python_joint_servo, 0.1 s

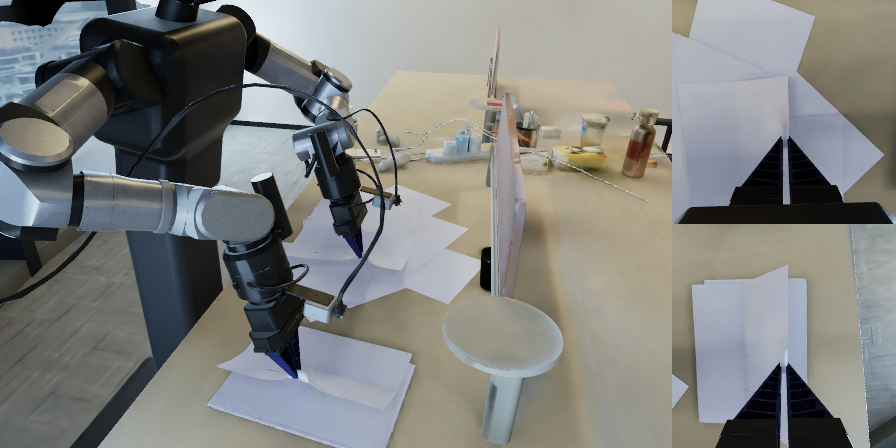R joints -28 -81 42 -119 -54 61 -33, 348 -341 84, 35 -2 -94, -9 -100 -1, 9. L joints -55 40 -65 -111 38 86 10, 357 82 59, 34 -1 -94, -1 -100 0, 8. Camera 581 -944 694, -23 85 -47, 96 26 0
right.servo_j([-0.493, -1.411, 0.739, -2.072, -0.949, 1.064, -0.576])
right.gripper.move(0.009)
left.servo_j([-0.954, 0.692, -1.133, -1.942, 0.668, 1.508, 0.175])
left.gripper.move(0.008)

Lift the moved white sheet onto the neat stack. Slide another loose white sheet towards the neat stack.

right.servo_j([-0.420, -1.363, 0.749, -1.915, -0.926, 0.950, -0.678])
right.gripper.move(0.000)
left.servo_j([-1.017, 0.527, -1.172, -1.747, 0.655, 1.457, 0.247])
left.gripper.move(0.000)
